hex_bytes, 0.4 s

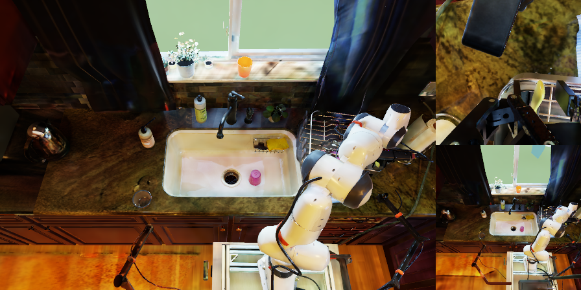R 736 1277 626, 13 97 -22, -98 16 11, 45. Camera 1456, -1 87 50, 100 1 0

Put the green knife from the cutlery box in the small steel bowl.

8038047F48078048037E3
